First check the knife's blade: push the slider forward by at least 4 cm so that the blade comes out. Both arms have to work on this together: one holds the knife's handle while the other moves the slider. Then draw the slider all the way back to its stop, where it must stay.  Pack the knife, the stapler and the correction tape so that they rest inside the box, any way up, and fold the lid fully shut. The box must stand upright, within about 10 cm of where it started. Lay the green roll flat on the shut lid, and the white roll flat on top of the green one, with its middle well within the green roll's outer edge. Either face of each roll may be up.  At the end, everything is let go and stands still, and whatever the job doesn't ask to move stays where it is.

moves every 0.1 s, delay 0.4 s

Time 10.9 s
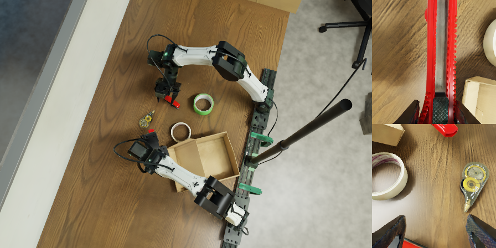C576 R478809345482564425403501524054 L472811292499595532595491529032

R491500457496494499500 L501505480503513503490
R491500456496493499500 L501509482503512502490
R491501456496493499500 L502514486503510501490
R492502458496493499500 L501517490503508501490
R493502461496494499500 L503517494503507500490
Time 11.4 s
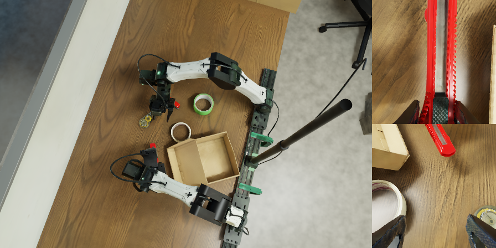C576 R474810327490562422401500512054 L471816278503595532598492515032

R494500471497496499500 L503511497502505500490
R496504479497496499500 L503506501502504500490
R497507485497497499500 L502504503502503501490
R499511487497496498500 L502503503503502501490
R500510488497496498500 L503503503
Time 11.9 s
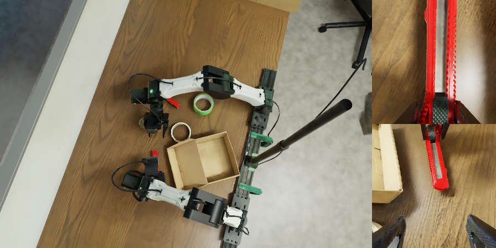C576 R470812310499561421400499501054 L471824272505594532599492507032

R499507489497496500500 L502502503
R499504490497497501500 L502500503
R500502491497497501500 L502500503
R500502491497497501500 L502501503
R500503491497497501500 L503502502
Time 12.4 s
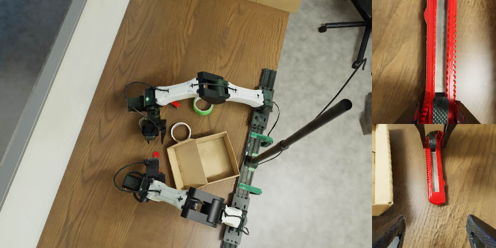C576 R469817306503560420400501497054 L471827272505594533600493505032

R501503492497497500500 L503502502
R501501494497498500500 L503502501
R501499496497498500500 L503501501
R501497497 L503501500
R500497497 L503501501
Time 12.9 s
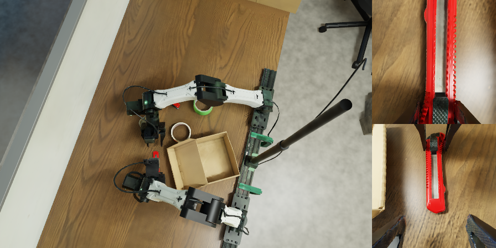C576 R468819304505560420400500494054 L470828273504594535600494504032

R501498497 L503501501
R501499498 L503501500
R501499498 L503501500
L503501501
L503501500
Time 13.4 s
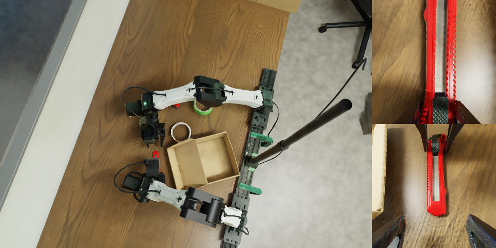C576 R468819303506559419400500492054 L470828273504594535600494504032

L503501500
L503501500
L503501500
L503501500
R503512492499501499494 L502500501
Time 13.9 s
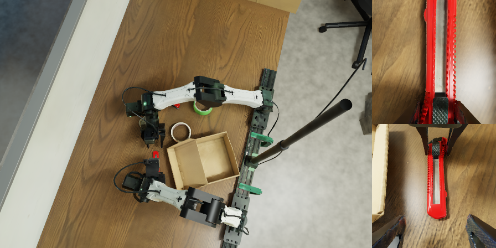C576 R469819303507557418400500492054 L470828273504594535600494504032

R507523483498501497494 L500499501
R513528480498501493500 L499499501
R510524480498501494500 L497497502500500501490
R502520482498502497500 L495496503
R502514490499502496500 L493495503
R505510497500502494500 L491493503501500502490
R505507501500502495500 L490493503
R503505502501502496500 L490493504
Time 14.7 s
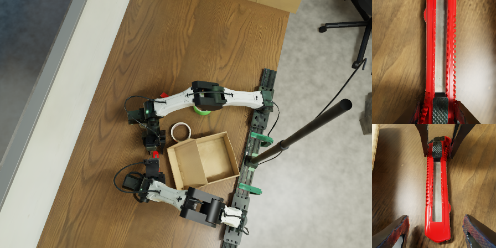C576 R468826295505555417401495491048 L470828273504594535600494504032

R504505502501502496500 L491493503
R504505502501501497500 L490493503
R504505503501501497460 L490493503
R503504502501501498460 L490493503
R502504503501501499474 L492493503501500503518
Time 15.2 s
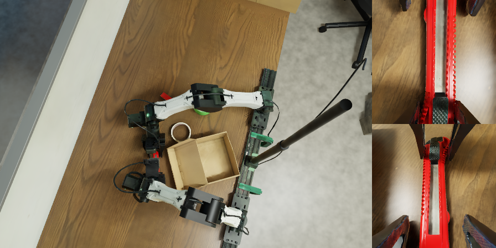C576 R468827293506555416400498491048 L470828273505594535600493504032

R502505503501501499477 L491493503501499503518
R502504503502500499477 L493479504501499504516
R502504503503500499477 L497470503501499503500
R501504502503500500490 L501465503501500503500
R500504502503500500490 L499468503501500505500
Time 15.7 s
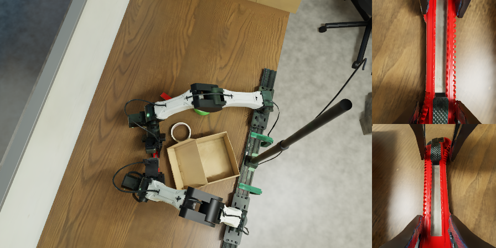C576 R469827293506552415400499492023 L469827273504593535600494503048

R500504502 L501469500509500508500
R500504502 L505473497515500508500
R500504502 L510478495515501505500
R500504502 L512484496518502505494
R500504502 L512488498522503507494
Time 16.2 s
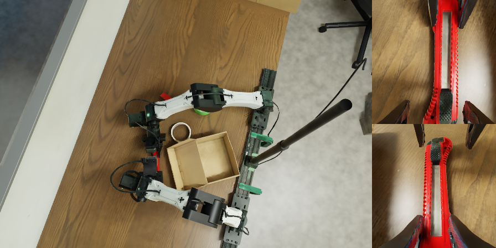C576 R469827293507552415400500492023 L468821274502593537600497503049

R500503502 L514491499525503507495
R499503502 L513492500525503507500
R499503502 L513493503522503505500
R499503502 L514494504519503503500
R499503502 L513495504516503502500
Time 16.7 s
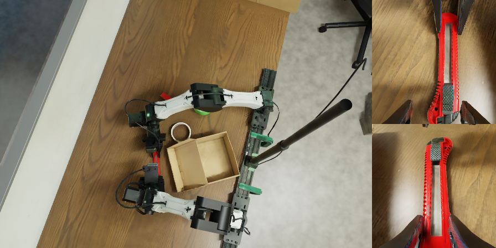C576 R469827293507552415400500492023 L468818270492581558600505506043

R499503502 L512497503513503501500
R499503502 L512498503508502500500
R499503502 L511499502505502499500
R499503501 L511501502503501498500
R499503502 L510501501502501498500
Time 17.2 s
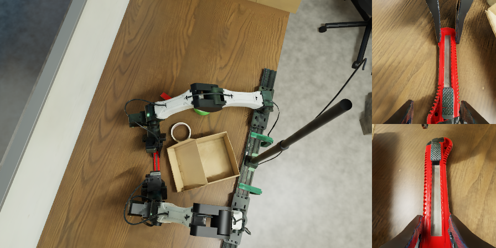C576 R469827293507552415400500492023 L469818270488566574599510507042

R499503502 L510502500
R499503502 L507501500
R499503502 L504499500
R499503502 L502498500
R499503502 L501498500
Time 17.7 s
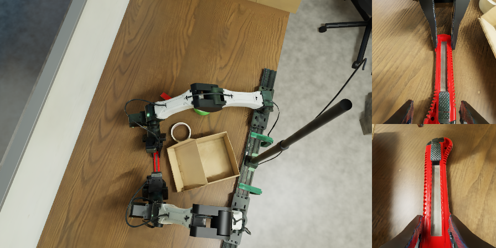C576 R469827293507552415400500492023 L470818271490563577599509506042

R499503502 L500498499
R499503502 L500497499
R499503502 L499497500
R499503501 L500497500
R499503501 L499497500
R499503502 L499498500
R499503502
R499503501
R499503502
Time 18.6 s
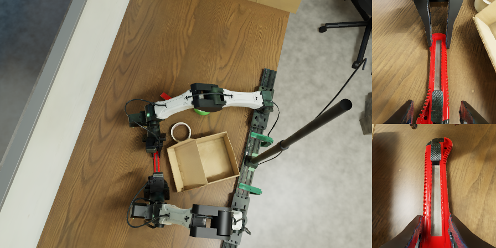C576 R469827293507552415400500492023 L471818271490563577600508506042

R499503502 L502506506500501500481
R499503502 L504512511500502500481
R499503501 L505516513500502500491
R499503501 L507516511500502497500
R499503502 L507520508499501495500
R499503502 L506523505499500495500
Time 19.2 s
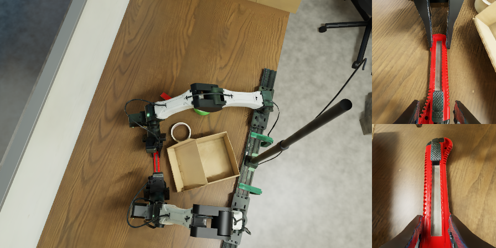C576 R469827293507552415400500492023 L471818271489562577599510506024

R499503501 L506524505499500495500
R499503502 L507524505499500494500
R499503502 L507523505499500494500
R499503502 L507520504499499495500
R499503502 L507517504499499495500
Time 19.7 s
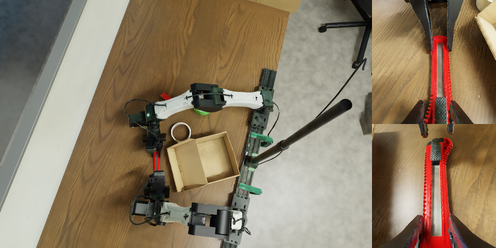C576 R469827293507552415400500492023 L471820273489562578599513504024

R499503502 L505515501499499494500
R499503502 L502514498499498495500
R499503502 L502513498499498495500
R499503502 L502513499499498495500
R499503501 L503513501499499495500
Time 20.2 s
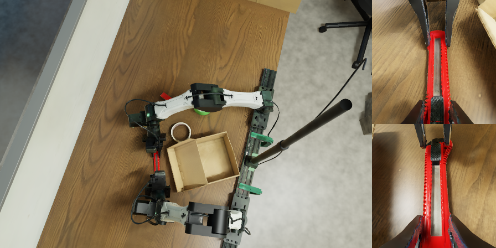C576 R469827293507552415400500492023 L471823273489562578599513504024

R499503502 L503513501499499495500
R499503502 L503513501499499495500
R499503502 L503513501499499495500
R499503501 L502510500499499496500
R499503501 L500505500
R499503502 L500504500
R499503502 L500504499
R499503502 L499504499
R499503501 L499504499
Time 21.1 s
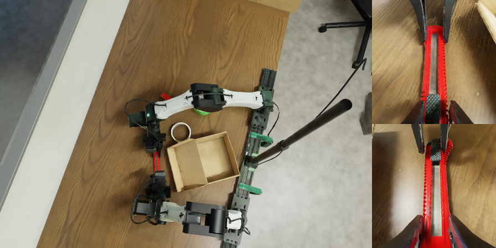C576 R469827293507553415400500492023 L472825273490562578599510505024

R499503501 L500504498
R499503501 L500504498
R499503502 L500504498
R499503502 L500504498
R499503502 L500503498
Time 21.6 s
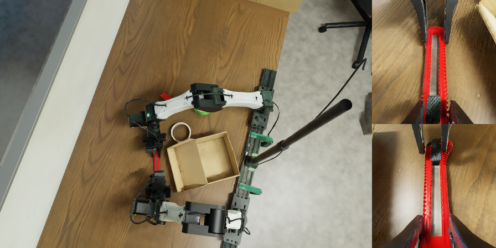C576 R469827293507553415400500492023 L472825273491561578599509505024

R499503502 L500503498
R499503502 L500503499
R499503501 L501503499
R499503502 L500503498
R499503502 L496501501499500501483
R499503501 L491499504499501503483
R499503501 L491500503499501503490
R499503501 L492500502498501503491
R500503500 L493495501498501504492
R500503500 L494490501497501505495
R500503500 L495492513497502505495
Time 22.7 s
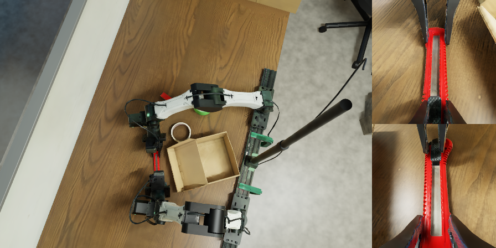C576 R469827293507553416400500492023 L471825274491561579600507506015

R500503500 L495493523498502505495
R500503500 L496493524498502505490
R500503499 L497495525498502503490
R501503499 L498497523498502503490
R501503499 L499498524499502502490
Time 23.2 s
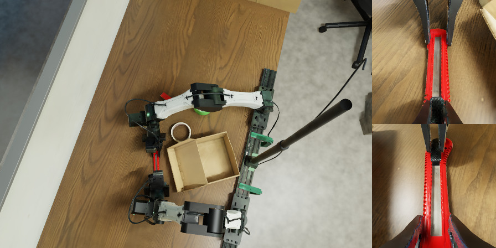C576 R469827294506553416400500492023 L471825275491560579600507506011

R501503499 L500499522
R501503499 L500500519
R501503498 L500501518498501502490
R501503499 L500502517498501501490
R501503499 L501503516
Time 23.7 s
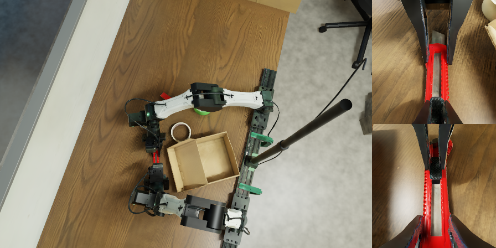C576 R469827294506553416400500492023 L470824282491561579600508505011

R501503498 L501503515498500501490
R501503499 L501503513
R501503499 L501504509
R501503499 L501504506
R501503499 L501504505
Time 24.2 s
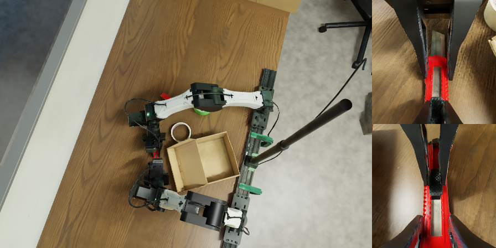C576 R469827294506553416400500492023 L470824286491561579600508505011

R501503498 L501503505
R501503498 L501504505
R501503499 L501504505
R501503499 L502504505
R501503498 L501504504
R501503499 L502504504
R501503498 L502504504
R501503498 L502504504
R501503499 L501504504
R501503499 L501504504
R501503498 L505506490498500499490
R501503499 L508508475497499498490
R501503498 L510509470497499498490
R501503499 L512509462498500498490
R500503501 L511510460497499499490
R499503502 L511510461496499499490
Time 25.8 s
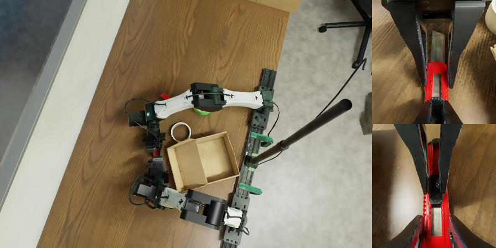C576 R469827294506553416400500492023 L470824288491561579600508506011

R499503503 L510510467495499499490
R499502502 L508509471495499500490
R499502501 L507508474495499500490
R500502501 L506507476495499501490
R500502501 L505506477495500501490
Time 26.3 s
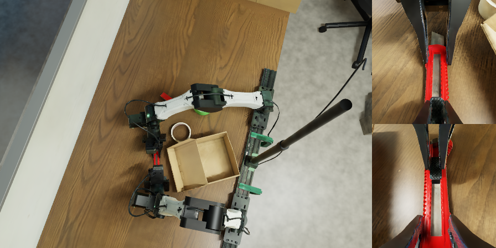C576 R470827293507554416400501492023 L471824278492559580600507505011

R500502501 L504505478495500501490
R500502501 L502504479495500502490
R500503501 L501504480495500502490
R499502502 L500504482495500503490
R498502504 L499504484495499503490
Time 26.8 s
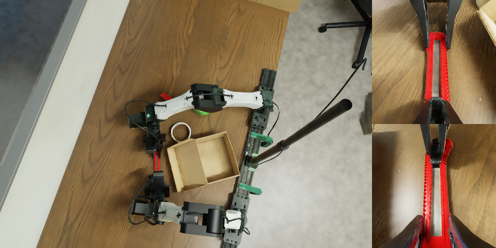C576 R470827292507554416400501492023 L471824273492559580600507505011

R497502505 L498504485495499503490
R497502505 L498504486495499503490
R497502505 L498504486495499503490
R497502505 L498504486495499503490
R497502505 L498504486496499503490
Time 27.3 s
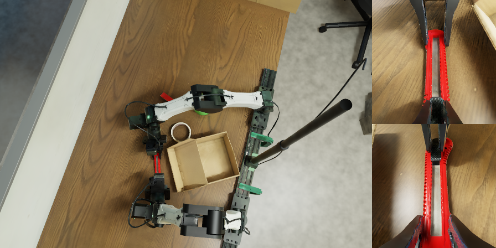C576 R470827291508554416400501491023 L472824272493559580600506504011

R497502505 L498504487496499503490
R497502506 L498504487495499502490
R497502506 L498504487495498502490
R497502506 L497503487496498503490
R497502506 L498504487496498502490
R497502506 L498504487495498502490
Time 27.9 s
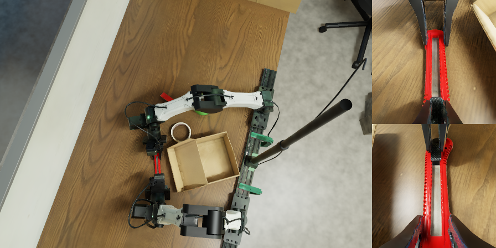C576 R470827291508554416400500490023 L472824271493559580600507503011

R497502506 L498504487496498502490
R497502506 L497504487496498502490
R497502506 L498504487496498502490
R497496503500502502490 L501500495496499502521
R497490500500502503490 L505497502496499502521
R499490500500502502521 L499485507493499502523
R499491500501501501521 L495472514492500501509
R499491500501501500518 L491469514494500502505
R500482497 L488473517495500502516
R498475497499501501500 L491478518496499501516
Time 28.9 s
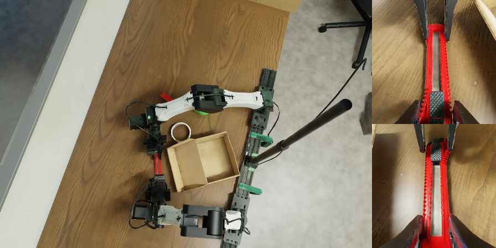C576 R470827291507554416400498491025 L472826270492563577600507504035

R496469495498500503500 L493480520497500500508
R494464494497500504500 L495481519498500499500
R493461494496500504500 L494481518499500500500
R492459492495500505500 L494483517501500500500
R494458493494500505500 L496484515503500501500
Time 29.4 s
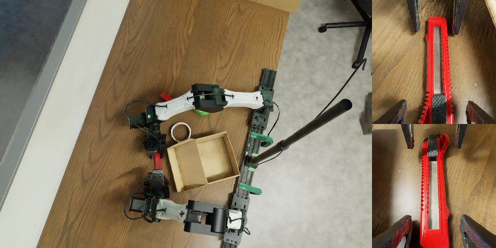C576 R470827292506556418400499492043 L472825272496575567600501505055

R496457495493500504500 L496484514505501502500
R498457496493500502500 L498484514505501502500
R499456496492499502500 L498484515506502502500
R497455494491499503500 L498484515506502502500
R494455491490499505500 L497484513506502502500
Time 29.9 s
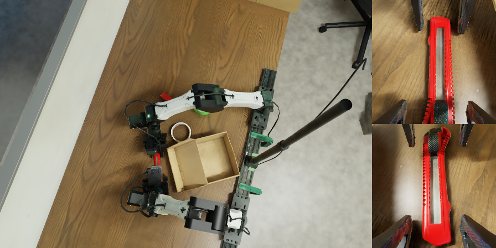C576 R470827294507560420400501492043 L471825273497579562600499506055

R493455488489499506500 L497485510506501502500
R492455487489500506500 L498488507504501502500
R492455487489500505500 L499491504503501502500
R493455487489500505500 L498492503
R492455487489500505500 L498494501
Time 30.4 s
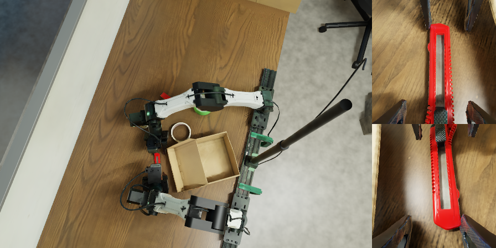C576 R472827297510562422400505492043 L471823275498578563600498506055

R492456487489500505500 L498497500
R493459487489500505500
R497467488490499503500
R501480490491499500500
R502492492493499499500
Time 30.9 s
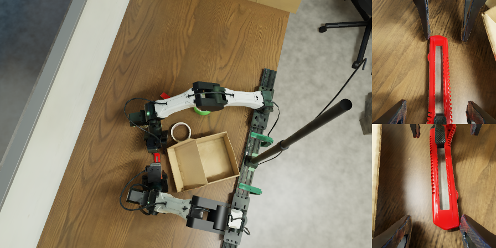C576 R472826296509562422400504492043 L471821276497575566600499505055

R503499495496499498500
R504502497498499498500
R502503499
R501504500
R501505500
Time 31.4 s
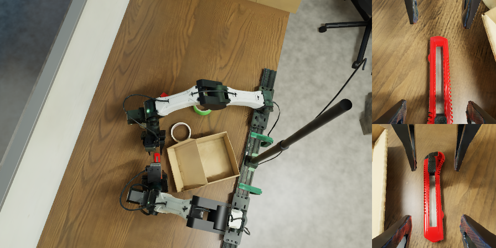C576 R470816294506556417400499492043 L471821276497575566600499505055

R501505500
R500505501
R500505501
R500505501
R500505500
R500505501
R497499512504508499500
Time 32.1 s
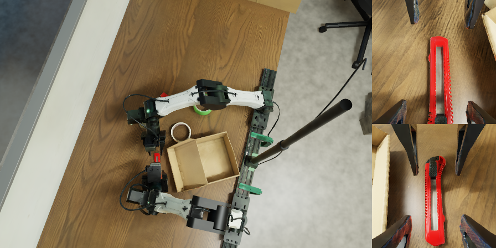C576 R470815294506555416400500492043 L471821276497575566600499505055

R494494523507515499500
R496489530510521496500 L499498506494499501500
R492477535511524497500 L497495511488499502500
R490475536512525497508 L500506514483498500500
R491482535512526495508 L503520511481496497500
R492491536512526494508 L510534501484495493500
R493495538512527493500 L515542494488495491500
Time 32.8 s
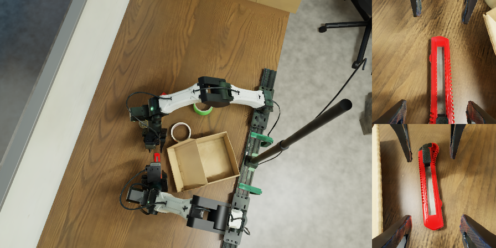C576 R468816300494560420400499506043 L470820278496578563600502504055

R492496538511526494506 L514538491492496491500
R491495537511526495500 L515531492494497492500
R492495535510524495505 L515524494495498492500
R493496534509523495500 L514522494496498493500
R491494532508522496500 L514521495496498492500
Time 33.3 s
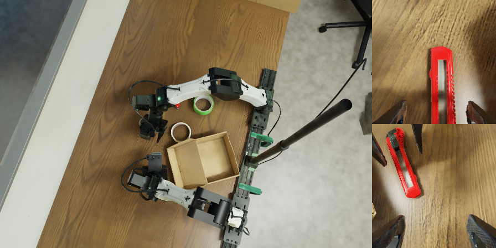C576 R464813311478570432405501532056 L470823283495585552600504504055

R488491531508521498500 L514521495496498492500
R488494529508520498506 L508514495497498495460
R488496528507519498506 L501503496499498499460
R488495526507518498507 L497491499500500501465
R489496524506517498500 L495481502500500502476
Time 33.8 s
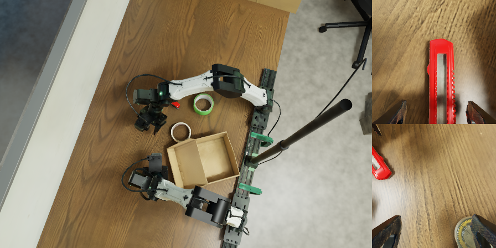C576 R461814322468579448416503555062 L471827282496587550600502506055

R492498521505515498506 L497466502500500503476
R496502518505513497500 L498452503501499506476
R498502516504511497500 L495446506502499509490
R498501512503509498500 L499444506502499509490
R497500510502507499500 L508447505501498507490
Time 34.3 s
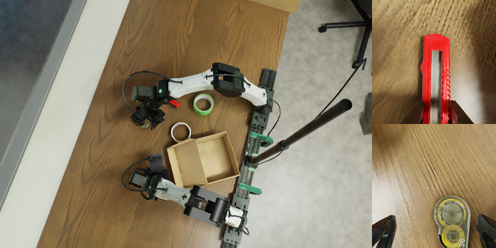C576 R458815329463584460428501569073 L473828281499588548600497507024

R497499509502505500500 L512451503501497507490
R497499508502504500500 L508448505502497509490
R497499507502503500500 L509449504502496508490
R498499507502503500500 L509450504501496508490
R498500506501503500500 L504457504502497508490
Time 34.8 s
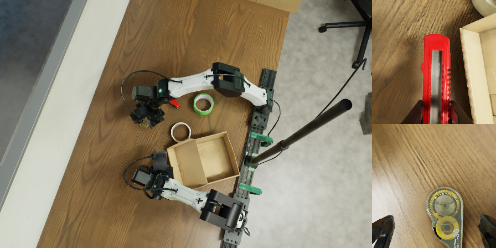C576 R458816332463586465434502575075 L477813282496588547600500508024

R499501504 L510459504501496508490
L519461503500496507490
L527462503500496506490
L532469503501495507490
L537480502500494506490
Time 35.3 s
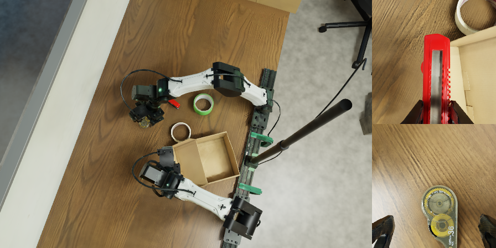C576 R457815333462587468436501577075 L483798283489588546599507511024

L539486502499493505490
L537490502499493506490
L537495501500492506490
L536498501500491506490
L533502501500491506490
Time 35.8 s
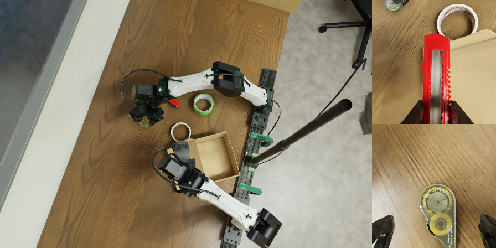C576 R457815334462587468437501577075 L498788287482587546598514512024

L530505501501490506490
L526507500501490506490
L516504499501490506490
L510503499501490506490
L507503500502491506490
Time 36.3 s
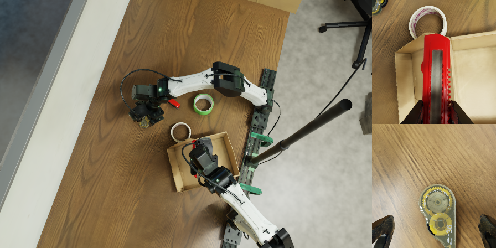C576 R457815334462587468437500577075 L517790289477587544597520512024

L507503500502492505490
L505501500502493505490
L502499500503494504490
L501498500503494504490
L501498500503495504490
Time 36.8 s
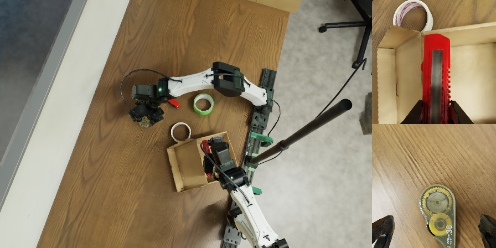C576 R457815334462587468437500577075 L526794290471587541596524517024

L502498500503496504490
L502498500502496504490
L500497500502496503490
L497496500503496503490
L496496500502497503490
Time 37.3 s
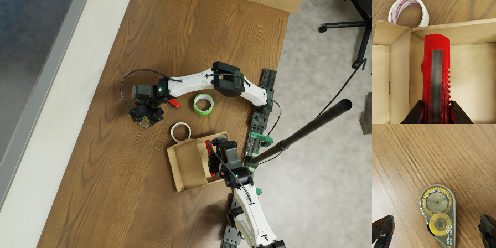C576 R457815334462587468437500577075 L529797291468586540594526520024

L496496499502498503490
L496495500502498503490
L496495500502498502490
L496495500502498502490
L497495500
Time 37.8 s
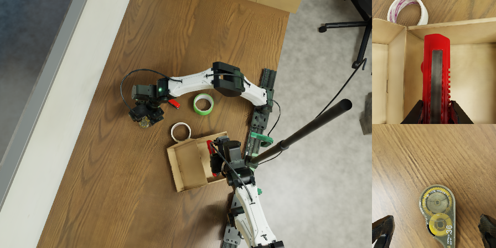C576 R457815334462587468437500577075 L530797291466585540594527522024

L498496500
L499497500
hold
hold
hold
